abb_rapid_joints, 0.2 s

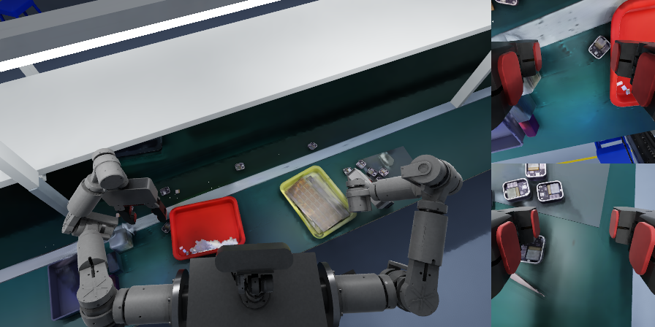R joints 23 73 -54 -103 -102 -71 -34, 485 -614 35, 29 -55 -79, -88 -47 1, 106. L joints -149 -63 127 -111 -73 133 -66, 377 426 122, -3 0 -100, -2 -100 0, 106. Camera -115 13 1293, 53 -1 -85, -5 -100 -2
T_ROB_R: MoveAbsJ [23.3,73.3,-53.9,-103.2,-102.0,-70.8,-34.1], vmax, fine, tool0;
T_ROB_R: g_MoveTo 106.0;
T_ROB_L: MoveAbsJ [-148.9,-62.5,126.7,-110.8,-73.2,133.1,-65.5], vmax, fine, tool0;
T_ROB_L: g_MoveTo 106.0;

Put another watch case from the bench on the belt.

T_ROB_R: MoveAbsJ [23.2,73.8,-53.8,-103.2,-102.1,-71.1,-33.4], vmax, fine, tool0;
T_ROB_L: MoveAbsJ [-149.2,-62.8,126.9,-110.3,-73.0,133.0,-65.3], vmax, fine, tool0;
